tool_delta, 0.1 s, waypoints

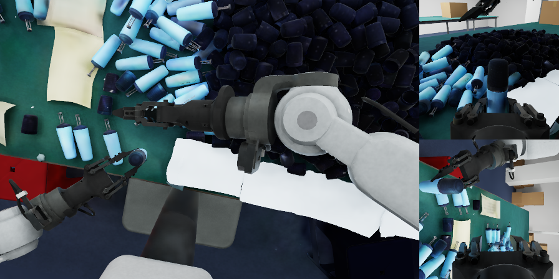R -141 465 -7, -91 42 2, -41 -91 3, 53. L -167 616 -114, 79 36 49, 54 -3 -84, 34. Camera 721, 1 99 -12, 100 -1 0

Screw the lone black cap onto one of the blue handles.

R499499497499500488501 L466523517508516496466
